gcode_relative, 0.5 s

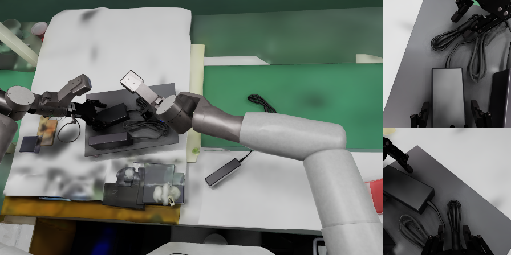R 491 242 125, 42 56 -71, 80 -61 0, 32. L 461 391 122, 21 -52 -83, -92 -39 1, 69. Camera 148 -1 832, 35 11 -93, 4 -99 -10

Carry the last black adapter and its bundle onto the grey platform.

T1 G91 G1 X1.7 Y-62.6 Z86.0 A-0.3 B0.3 C0.0 S57.0
T2 G91 G1 X-30.1 Y-55.4 Z85.5 A-0.1 B0.1 C0.0 S59.4
